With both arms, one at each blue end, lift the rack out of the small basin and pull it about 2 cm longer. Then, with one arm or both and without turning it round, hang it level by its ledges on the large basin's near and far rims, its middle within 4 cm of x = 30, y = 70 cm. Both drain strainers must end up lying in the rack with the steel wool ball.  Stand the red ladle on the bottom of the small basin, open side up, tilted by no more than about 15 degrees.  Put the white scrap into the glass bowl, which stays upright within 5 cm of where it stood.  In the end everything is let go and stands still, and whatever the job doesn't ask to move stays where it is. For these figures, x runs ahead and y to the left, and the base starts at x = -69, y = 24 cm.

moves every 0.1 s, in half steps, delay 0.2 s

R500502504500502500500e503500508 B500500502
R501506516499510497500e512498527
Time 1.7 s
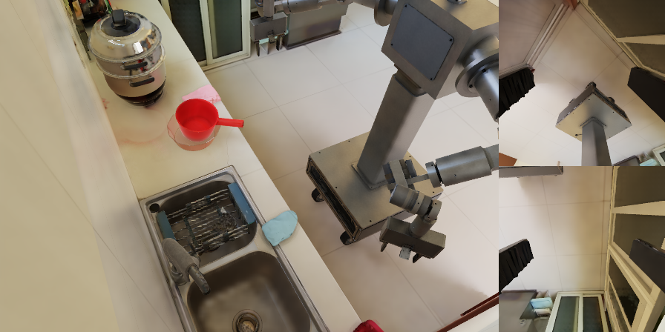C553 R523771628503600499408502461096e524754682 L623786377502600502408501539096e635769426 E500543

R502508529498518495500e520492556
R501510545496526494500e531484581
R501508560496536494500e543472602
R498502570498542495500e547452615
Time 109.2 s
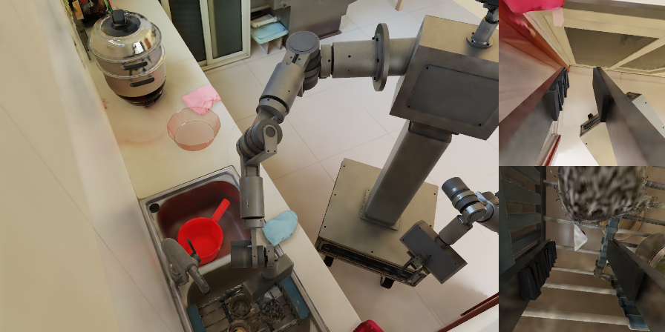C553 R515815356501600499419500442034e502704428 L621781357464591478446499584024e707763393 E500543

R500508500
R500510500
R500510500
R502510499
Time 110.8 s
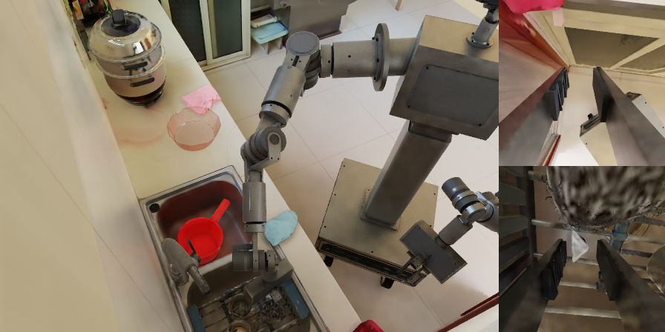C553 R515822355500600499418500443030e504709427 L621781357464591478446499584024e707763393 E500543

R501504502
R498504501
R498506501
R500506500
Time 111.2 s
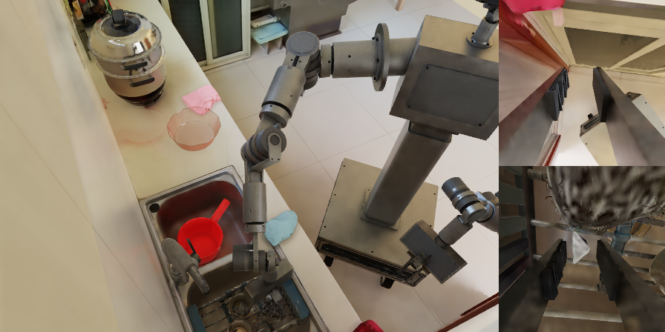C553 R515823355500600499418500443030e505709427 L621781357464591478446499584024e707763393 E500543

R500504500
hold
hold
hold
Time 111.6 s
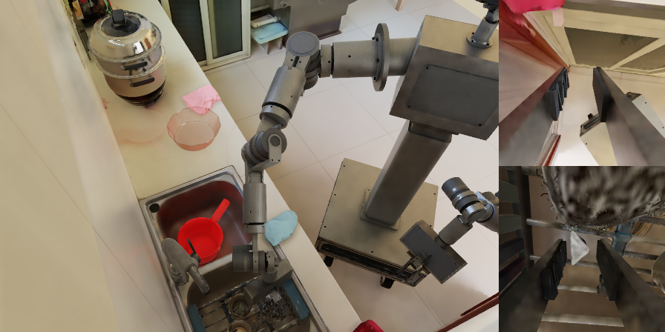C553 R515823355500600499418500443030e505710427 L621781357464591478446499584024e707763393 E500543

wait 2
R500500500500500500495
R500500500500500500495
R500500500500500500495
R500500500500500500495
R500500500500500500495
R500500500500500500495
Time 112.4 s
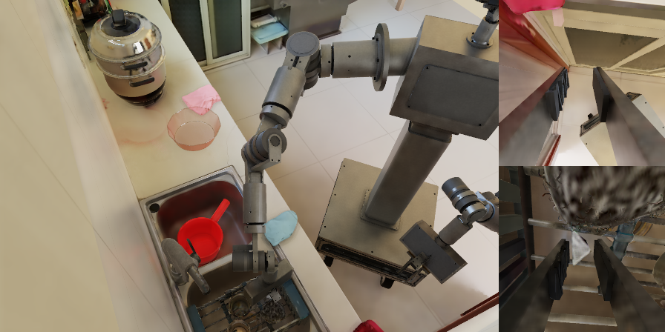C553 R515823355500600499418500443023e505710427 L621781357464591478446499584024e707763393 E500543

R500500500500500500495
R500500500500500500495
R500500500500500500495
R500500500500500500495
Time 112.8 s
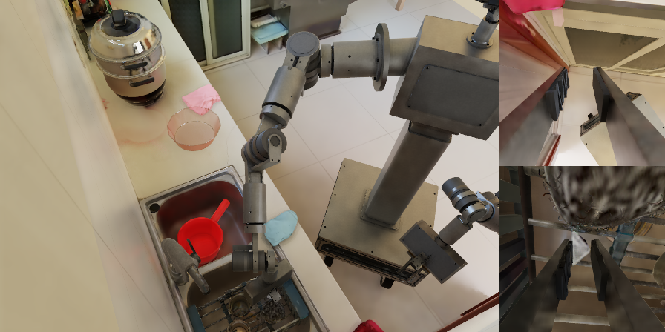C553 R515823355500600499418500443017e505710427 L621781357464591478446499584024e707763393 E500543

R500500500500500500495
R500500500500500500509
hold
hold
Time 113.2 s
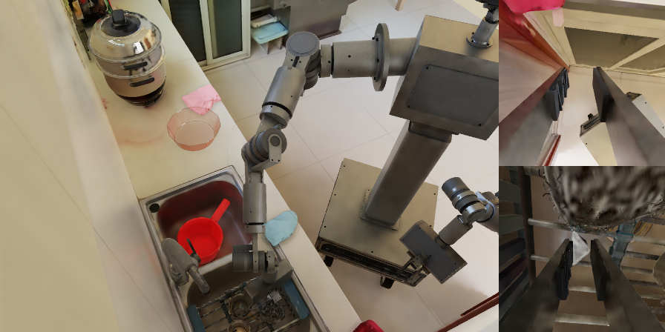C553 R515823355500600499418500443017e505710427 L621781357464591478446499584024e707763393 E500543

hold
R498474494499498498500e492484501
R487408484495496498500e471438508
R475340480491492499500e447392519
R468312490491490499500e442376532
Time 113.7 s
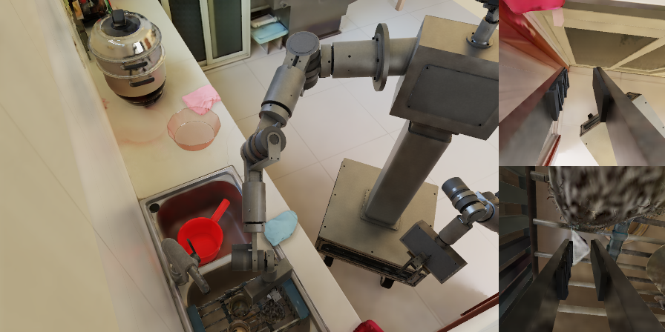C553 R515814354502600497419500441017e501702428 L621781357464591478446499584024e707763393 E500543

R471330499491492499500e451390539
R481388506494496500500e467428531
R490458502e487474512
R496494500
